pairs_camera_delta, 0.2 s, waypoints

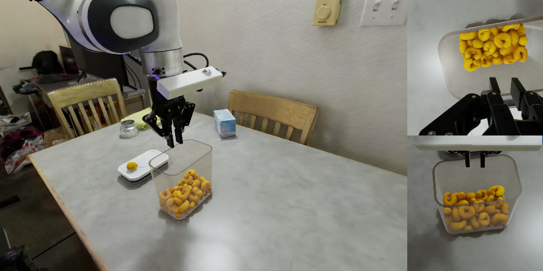R -73 13 550, 7 87 48, -75 36 -56, 22. Camera 451, -6 -88 -46

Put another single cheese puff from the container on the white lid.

position x=+11 y=+35 z=+13 rotation rx=+1.1 ry=+2.8 rz=+3.2 grip=+1
